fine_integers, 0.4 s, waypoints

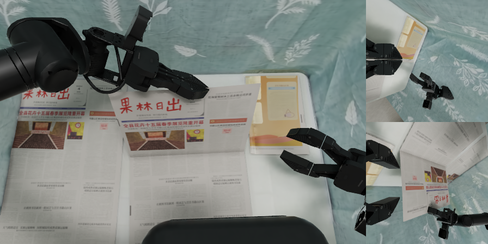R 256 -234 171, 52 77 -37, 55 3 83, 69. L 379 -25 240, -21 -88 -43, -90 1 43, 2. Camera 156 29 761, 28 -1 -96, -5 -100 0
25596,-23389,17147,12703,22037,17128,6932,37916,-2485,23973,16292,-12521,5325,161

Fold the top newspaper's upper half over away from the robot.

25592,-23395,17132,12709,22068,17108,6999,39303,-2486,23339,16345,-12107,4945,0
